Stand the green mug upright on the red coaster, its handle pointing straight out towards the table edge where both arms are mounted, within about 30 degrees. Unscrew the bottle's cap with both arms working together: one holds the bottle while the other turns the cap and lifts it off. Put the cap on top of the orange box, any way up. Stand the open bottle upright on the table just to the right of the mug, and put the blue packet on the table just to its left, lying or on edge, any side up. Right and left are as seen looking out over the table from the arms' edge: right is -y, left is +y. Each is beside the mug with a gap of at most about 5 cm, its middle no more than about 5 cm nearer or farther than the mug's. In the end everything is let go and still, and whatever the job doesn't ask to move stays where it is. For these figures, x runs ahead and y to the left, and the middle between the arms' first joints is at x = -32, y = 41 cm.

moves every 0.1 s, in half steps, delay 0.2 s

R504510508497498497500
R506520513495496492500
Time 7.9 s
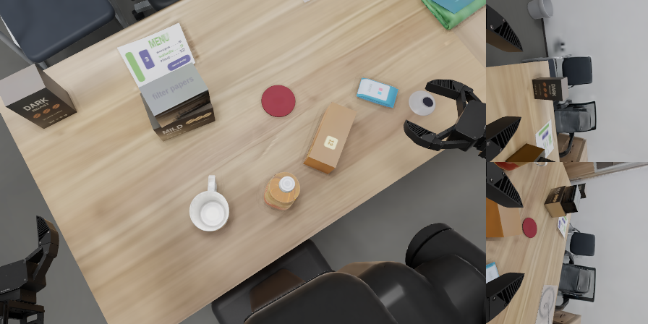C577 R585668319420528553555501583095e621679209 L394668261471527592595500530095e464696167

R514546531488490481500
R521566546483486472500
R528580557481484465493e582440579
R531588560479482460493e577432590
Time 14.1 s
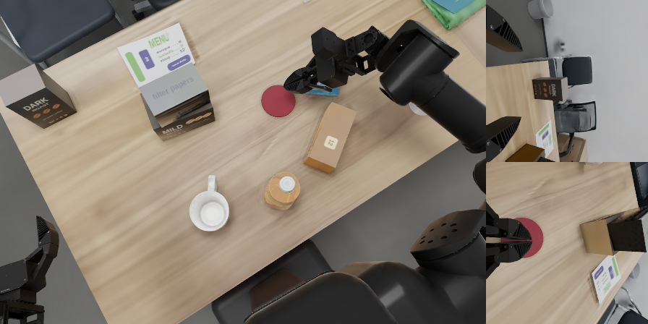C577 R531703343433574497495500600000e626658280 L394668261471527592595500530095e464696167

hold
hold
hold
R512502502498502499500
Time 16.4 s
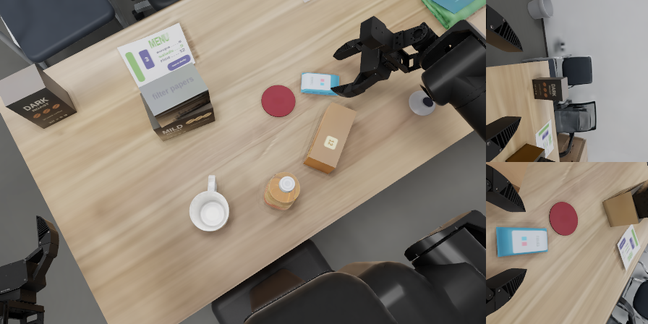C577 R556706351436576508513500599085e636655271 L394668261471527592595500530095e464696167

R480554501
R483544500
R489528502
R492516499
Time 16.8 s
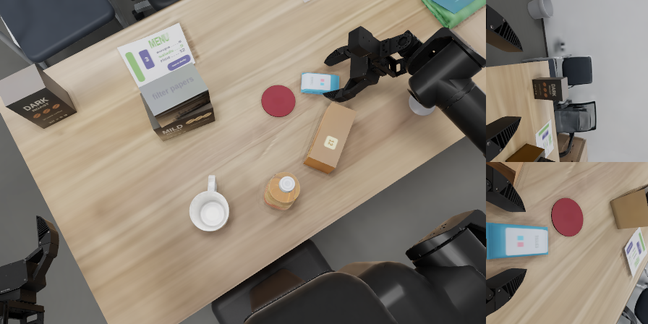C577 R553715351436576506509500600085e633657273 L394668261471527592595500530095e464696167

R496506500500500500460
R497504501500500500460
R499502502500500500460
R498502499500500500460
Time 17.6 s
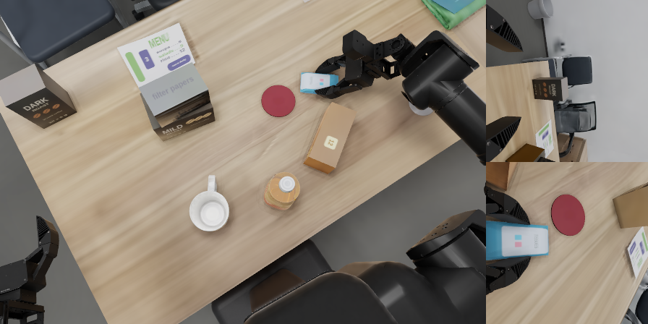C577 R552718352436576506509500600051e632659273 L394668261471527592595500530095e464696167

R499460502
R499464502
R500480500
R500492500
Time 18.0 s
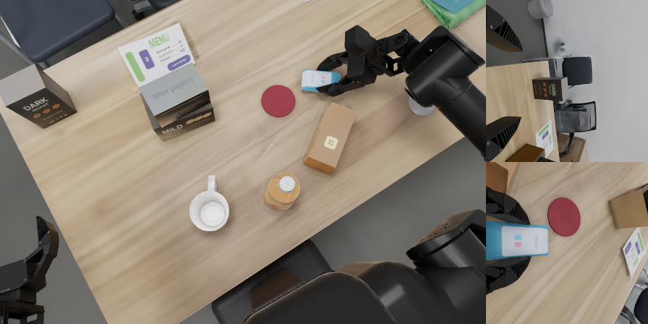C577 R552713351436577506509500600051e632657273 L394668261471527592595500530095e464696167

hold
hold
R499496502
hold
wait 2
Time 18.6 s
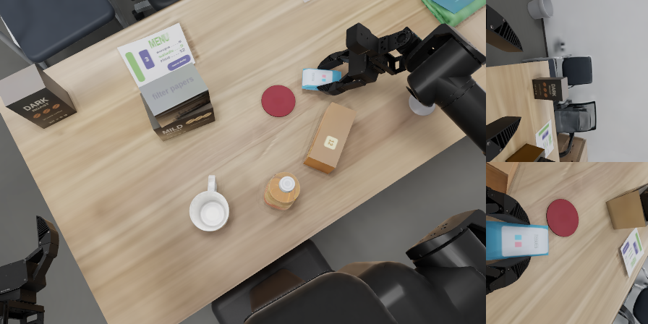C577 R552711351436577506509500600051e633657274 L394668261471527592595500530095e464696167

hold
R488498493
R473500488
R437494475500502500490
R410488467
R386482450499500502490
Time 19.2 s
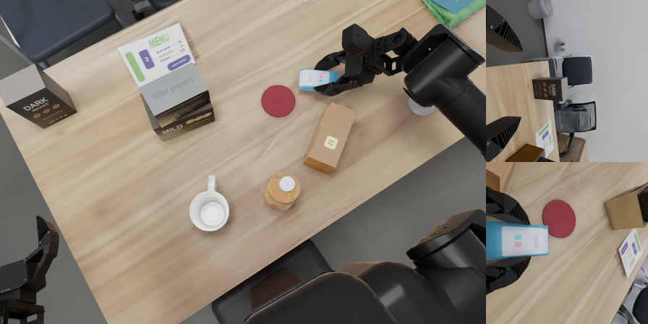C577 R548711350436577507511500599051e631658274 L394668261471527592595500530095e464696167

R380486443499502502490
R380490428
R382492420501496503490
R386498422501492503490
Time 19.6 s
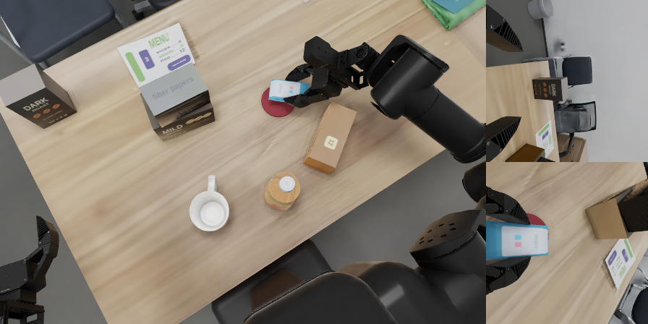C577 R527709340437577508514501599051e623665278 L394668261471527592595500530095e464696167

R389502425502490501490
R416520444502494501490
R438534460501494503490
R471540481
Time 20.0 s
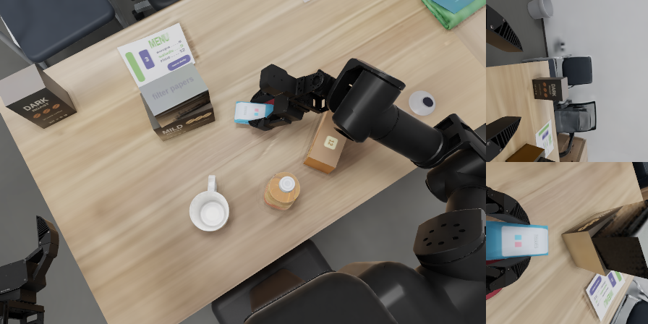C577 R505710326436577506510500600051e610673280 L394668261471527592595500530095e464696167

R490534492
R500526500
R499522497
R498514499500500500518
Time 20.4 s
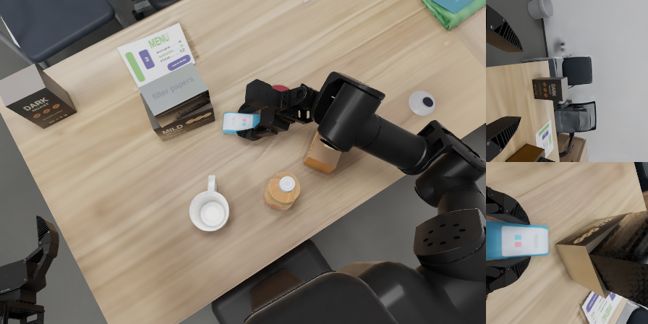C577 R500716322435576505508500600051e606676279 L394668261471527592595500530095e464696167

R498508499500500500518
R501508498499500497515
R499504497500500500507
hold
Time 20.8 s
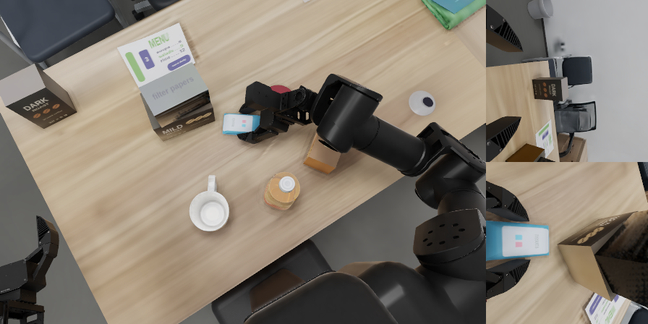C577 R500718322436576505508500600063e606677278 L394668261471527592595500530095e464696167

hold
hold
hold
R500486500
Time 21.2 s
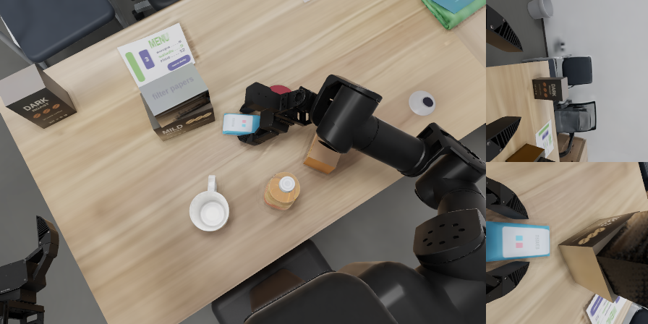C577 R500719322436576505508500600067e606677278 L394668261471527592595500530095e464696167

R500472500
R498444495500496500500
R495424490501492498500
R483422464501470498500
R475434435501448496500
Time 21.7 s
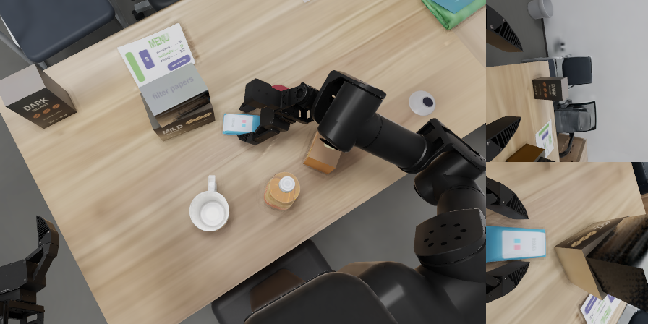C577 R500711321436577503506501600067e606675281 L394668261471527592595500530095e464696167

R477454423503440497491
R477464419503438499491
R482474421500438500486
R485474424499438504490
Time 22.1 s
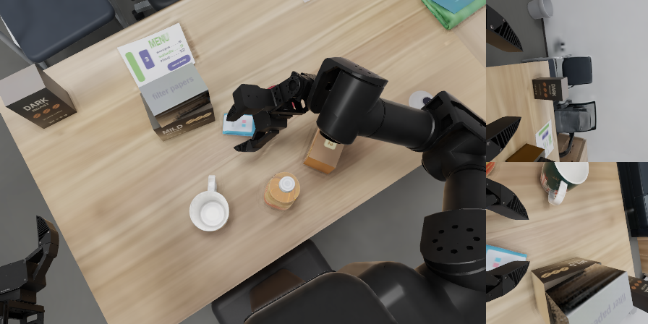C577 R495698307440577480470500595064e605664291 L394668261471527592595500530095e464696167

R491474426495440509487
R493470427490440509491
R496468430486442510488
R498466431483442511491
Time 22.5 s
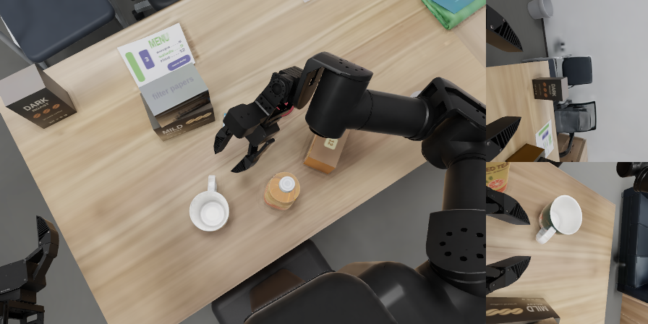C577 R492692289452574452430500571049e601660295 L394668261471527592595500530095e464696167

R502470430479444511494
R504470431477444511500
R504484442481456506500e453496511
R503496452483466505500e463488514
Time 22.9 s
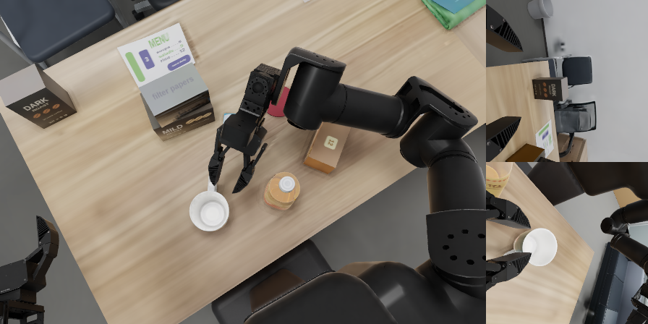C577 R492685274473562426406500534039e592662297 L394668261471527592595500530095e464696167

R504508472491480501500
R501516481496490499500
R501510492
R501504498e502488507
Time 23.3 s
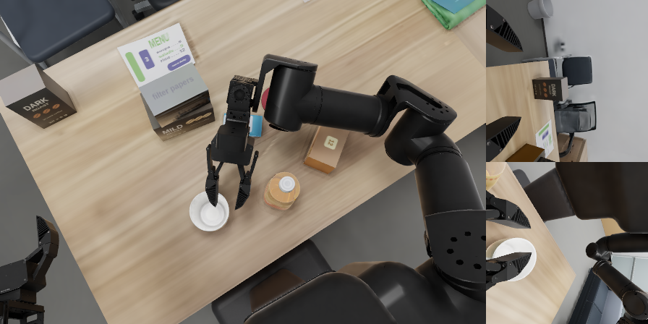C577 R493684265488554417401499514039e585662298 L394668261471527592595500530095e464696167

Re504488508
R503502503
hold
hold
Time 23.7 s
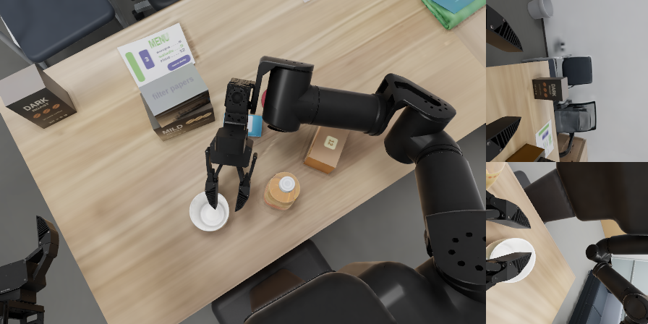C577 R493685264489554416401500512039e584661299 L394668261471527592595500530095e464696167

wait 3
R500512496
R499522491
R497544484
R496558477e501506496
R498556478e503502499
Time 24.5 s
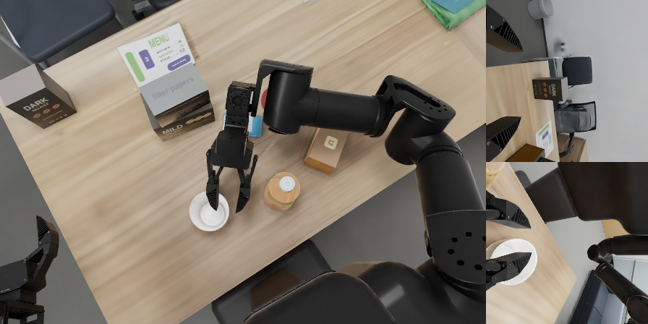C577 R493688263489554417401500512039e585662298 L394668261471527592595500530095e464696167

R501548485
R498530493
R498518493
R499508497500502500461
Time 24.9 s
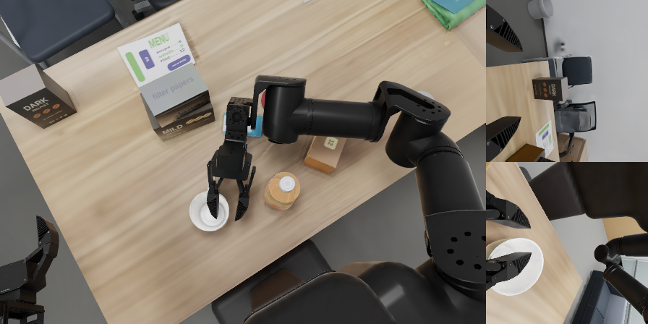C577 R493698260490554416401500512039e585663297 L394668261471527592595500530095e464696167

R499506497498502499461e501488509
R501504498500500500472e500484511
R502504501503500499488
R502504501501500498488
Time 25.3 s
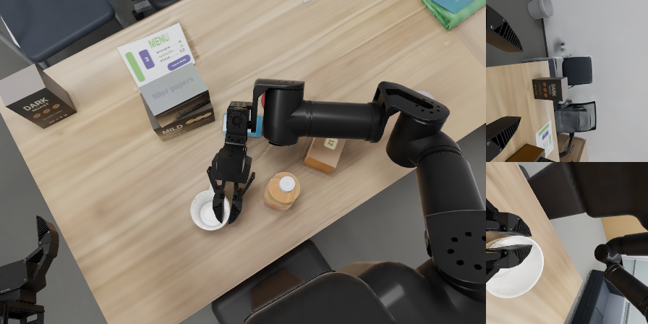C577 R492699259489553416401500513013e585663297 L394668261471527592595500530095e464696167

R502506501500500500488
R502496501
R500486500e500482511
R500472500e501476513
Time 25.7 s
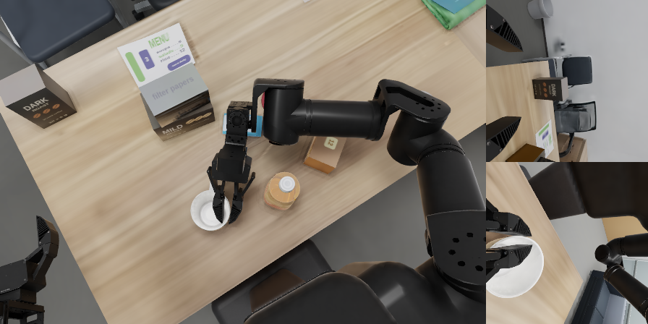C577 R492699259489553416401500513013e585662298 L394668261471527592595500530095e464696167

R497458501
R496464499
R496474500
R498484499
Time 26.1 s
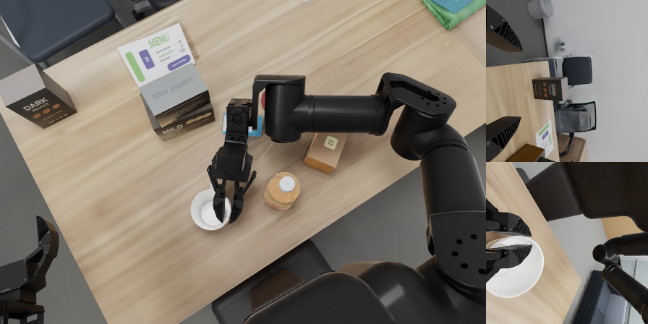C577 R493695259489554416401501513013e585659300 L394668261471527592595500530095e464696167

R498488499
R498490499
R496490499
R496490500
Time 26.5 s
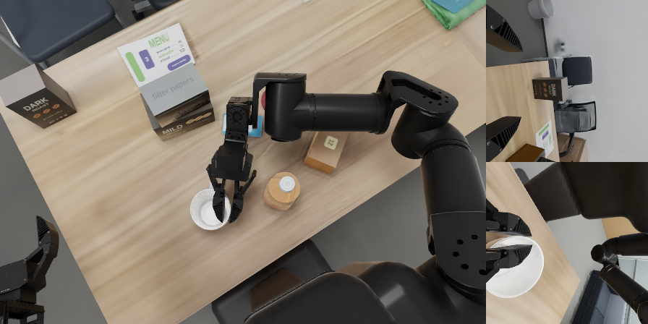C577 R493694259489554416401501513013e585658300 L394668261471527592595500530095e464696167

R498494499
R498496499
hold
hold
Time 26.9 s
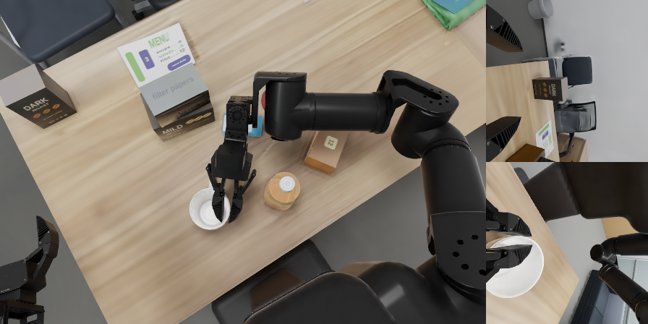C577 R493693259489554416401500513013e586658300 L394668261471527592595500530095e464696167

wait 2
R501500509500508500490 L515504501500504500500
R505500517500516500490 L526506503500510500500
R511496538499532497490 L559512509496524499500
R514492554499544497490 L581518511494534500500
R519486575501554498490 L600522513489544500500e473482441
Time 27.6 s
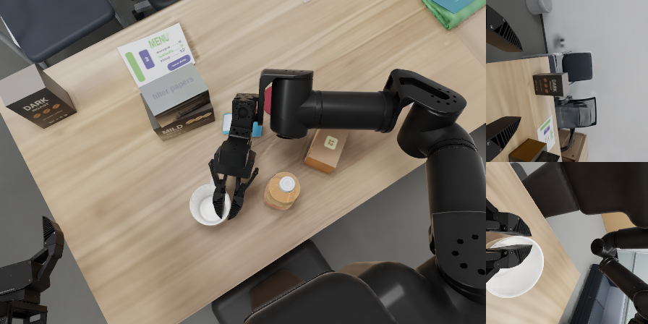C577 R492692262481553418402500522013e591656300 L398669262477528593597500524095e464696164

R523478581500560500490 L612528516485550499500e457476444
R526476584503562499490 L612528514484550503500
R527476582503560499490 L613530516487550501500
R527480578501560498490e582456462 L616528515489548502500
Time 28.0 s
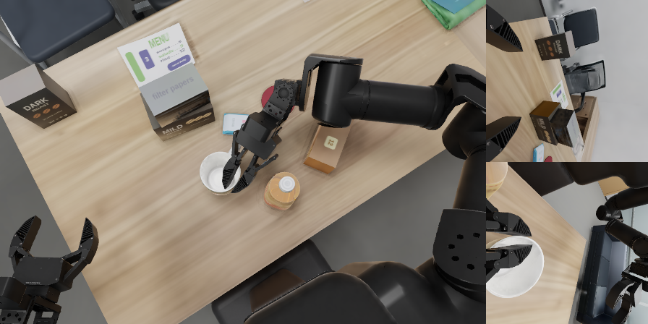C577 R495688278450553432420500560013e609649297 L419673265508535593600500492095e458693155

R528484574501560498490e574456461 L619530514489546502500
R529488566500558500490 L624530512493546502500
R530492564501558498490 L624528510497544503500
R528500562501556498490 L624530505497542501500
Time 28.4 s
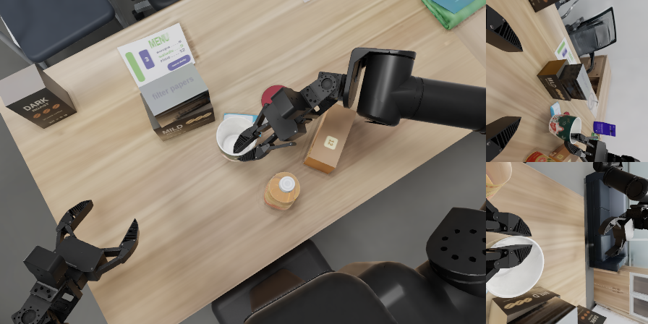C577 R500683295424553461455500589013e626639290 L444678268538542582591500458095e451689152

R527500559501556498490 L626530504498540499500
R527504555499556497490 L625530503501538498500
R524504551501554498490 L625530501503538497500
R522508549501552498490 L623532501502536494500
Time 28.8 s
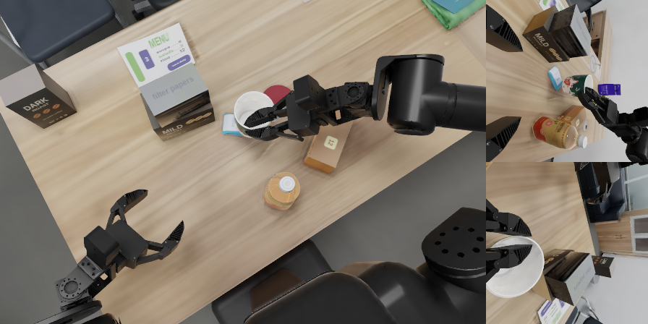C577 R505682309415553497497501600013e635628284 L469684269560543568575500434095e449688153

R521510546501552498490 L623534501503536492500
R519512546500552500490 L621532502503534492500
R518514543500552500490 L616532502503530492500
R516518542498552499490 L595526503503522492500
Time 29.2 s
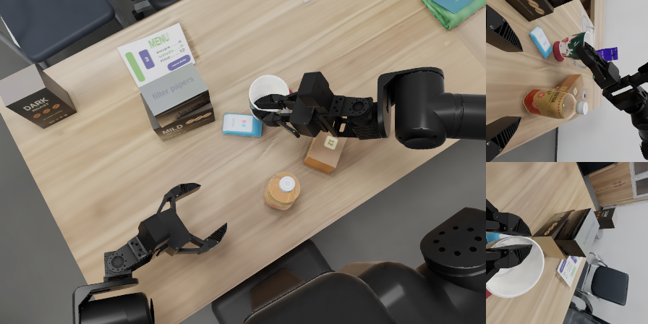C577 R510683321422554532538500593013e636625283 L494690270577539551555500417095e449690157

R514518542500550500490 L575522504502516494500
R513524541500550500490 L547514507501510498500
R512532543498550499490e460596511 L528508506
R507542533500538500490e463592501 L511504506
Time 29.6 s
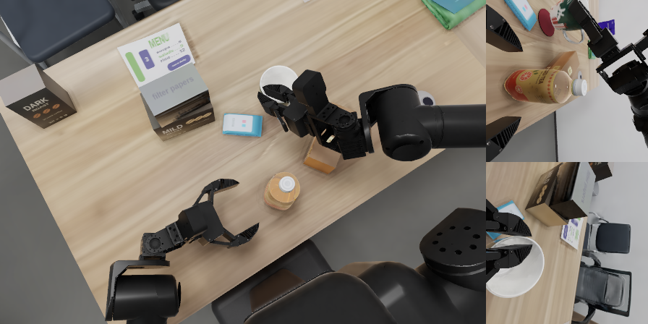C577 R514687333444554563574499567013e631637285 L513695270585534539542500409095e453692163

R507546526499528502490 L504502501
R505542515500516500490
R502534505
R502526501
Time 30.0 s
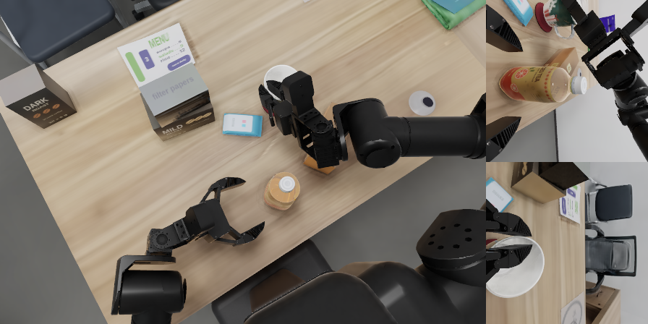C577 R515694338457554573586500550013e626650286 L514696271585535539541500409095e453693164

R502520501
R503512499500500500519
R502508501500500500519
R503506499501500498515
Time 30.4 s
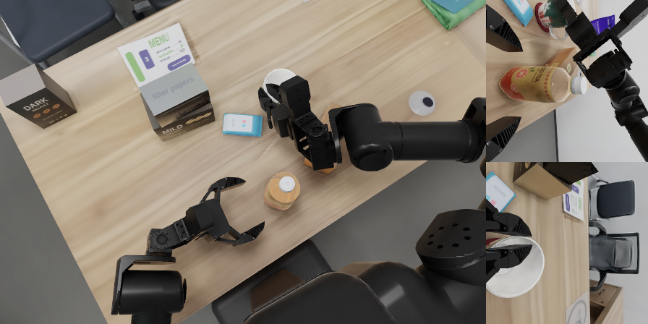C577 R515698338459554573587500549013e624653285 L514696271585535539541500409095e453693164

R504508500501500498506
R503506497
R503508497
R503504499
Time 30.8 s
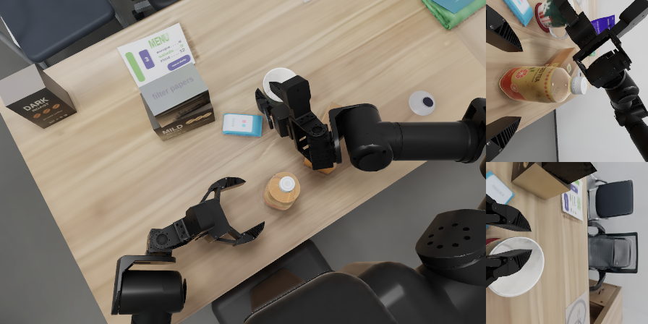C577 R515698339458553574587501549029e624653285 L514696271585535539541500409095e453693164

R503504499
R503504499
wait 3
R500488500 L513502505
R500472500 L524506509
R497442501 L547512517
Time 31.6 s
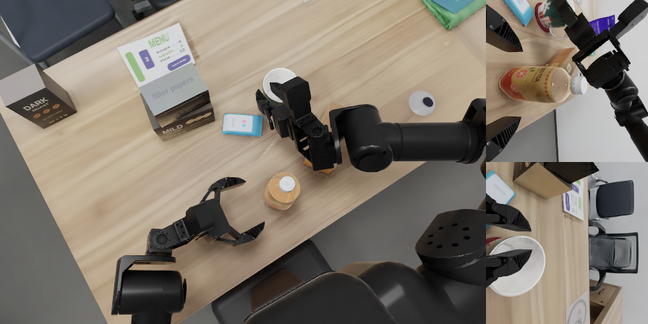C577 R516699338459554574587500549029e625653285 L514696271585535539542500409095e454693165

R496420505 L559518524500502500500
R500410496502488501500 L559518520
R504412482502478501500 L547518517
R514428469502466501500 L530510511
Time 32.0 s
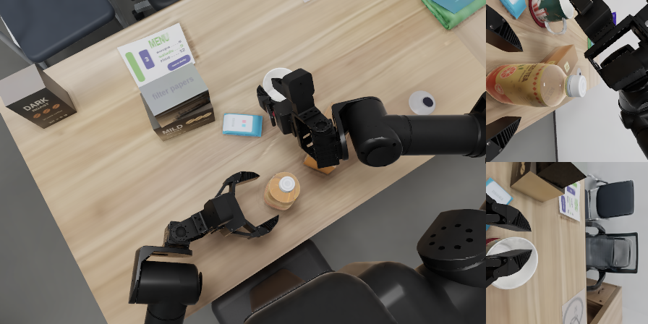C577 R516690337458556572586500551029e627646286 L523699275585535539542500409095e457695169

R517448455500456500500 L519504505
R524466451503456499509 L509502503500502500460
R526474448503456499509 L506502502500502500460
R530480436503456499512 L502500501500500500460
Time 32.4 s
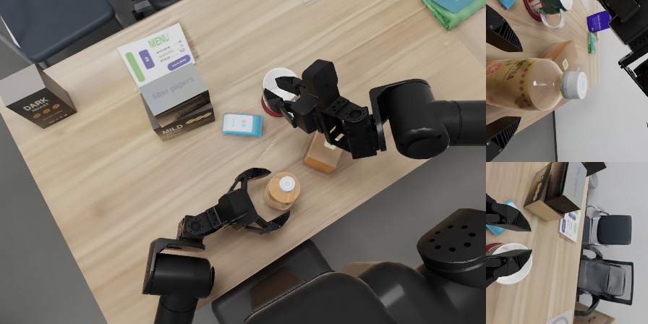C577 R518677329440556557569501572030e636623282 L529701277586535539541500409093e460696171

R533478433504456501508e501366434 L502500501500500500460
R538480416504456506511e497386428 L502500501500500500460e487496501
R544484405504458508508 L503500499500500500460e484496503
R543486396502464511511
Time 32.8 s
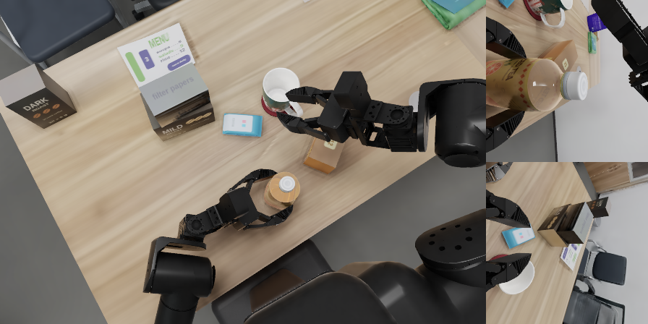C577 R524672315423553535541500591043e640596269 L529701278586535539541500409078e460696172

R540484398503470516508
R535490394502476518505
R529494398502480518500
R514498416498484516500
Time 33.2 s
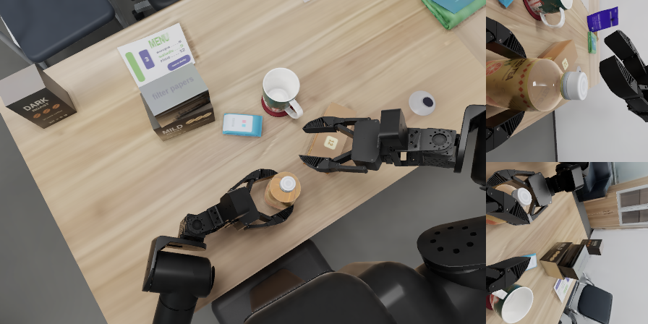C577 R532669293411544513515499599054e640585257 L530701277586535538541500409078e459695172

R503502435497490514500
R491504460499494508500e503516520
R485504484e500512523
R488500493
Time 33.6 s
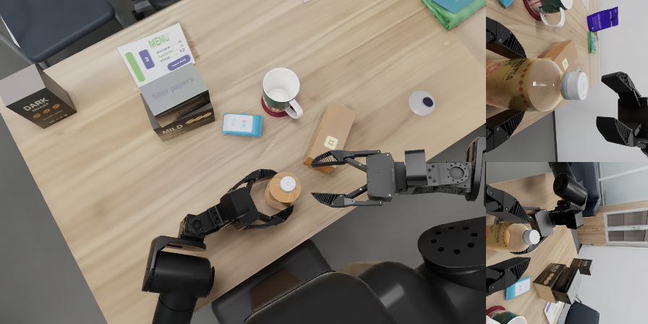C577 R534669276406535504504501600055e642587255 L530701277586535538541500409078e458695172

R495498496
hold
hold
R498496499
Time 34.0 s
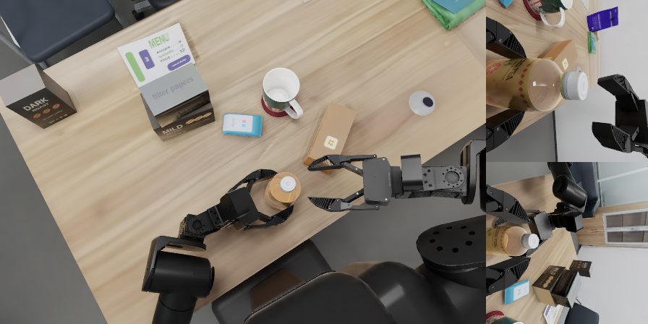C577 R533670275406535503504501600055e642588257 L530701277586535538541500409078e458695172

R498496499
hold
R485502501
R471508502
R454512502
R445516503501500503500
R458508499
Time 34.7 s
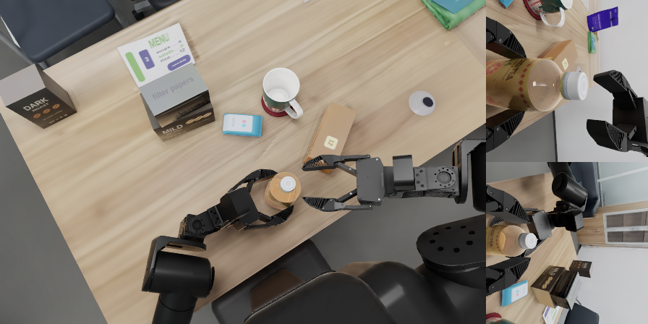C577 R529671276406535503504501600055e642591259 L530701277586535538541500409078e458695172

R477502498
R489500500500500500460
R494500500500500500460
R496500500500500500460
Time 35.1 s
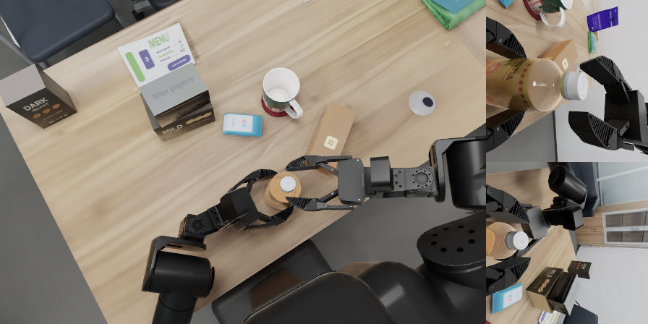C577 R522673276406534504504500600051e643599265 L530701277586535538541500409078e458695172

R497500501500500500471
R498500499500500500471
R498500499500500500471e495496509
R498500499500494500490e494496511
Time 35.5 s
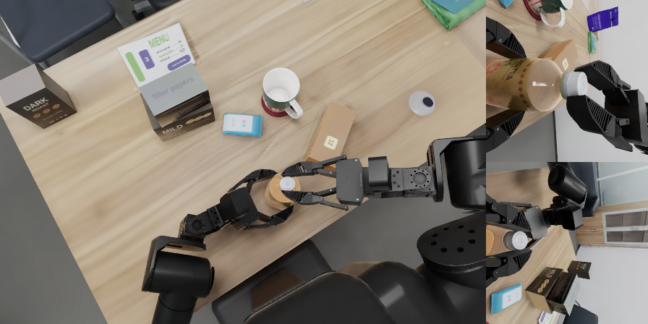C577 R522673276406534504504500600030e643600266 L529701277586535538541500409078e458695172

R499500497500486500490
R500500496500472500490
R500500494500458500490
R500500494500448500490
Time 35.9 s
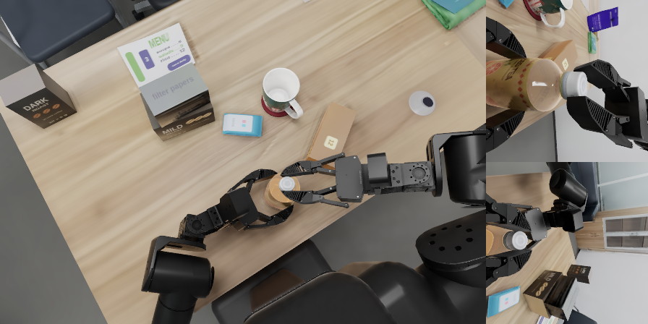C577 R521673276406534496496500600030e642600267 L529701277586535539541500409078e458695172

R500500494502444501490
R502500494502440501490
R503500492500440500490
R502500494500440500490 L499500504
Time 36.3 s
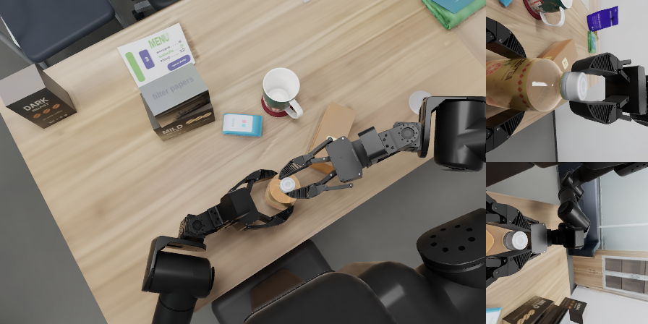C577 R522673274414534462459500591030e641608273 L530701277586535538541500409078e458695172

R504500495500440500490 L496500505
R504500495502440501490 L496500505
R504500495502440501490 L495500507
R503500497499438502490 L493500506
